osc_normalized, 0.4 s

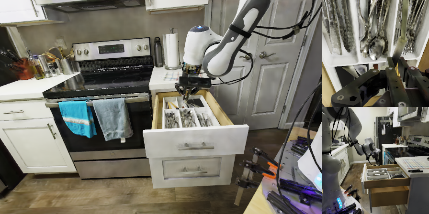R 554 22 3, 32 -15 -94, 69 72 12, 13. Camera 68 607 326, 69 -58 -44, -67 -74 -7

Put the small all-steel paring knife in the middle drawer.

[-0.527, 0.474, 0.005, -0.006, 0.110, 0.022, 0.99]
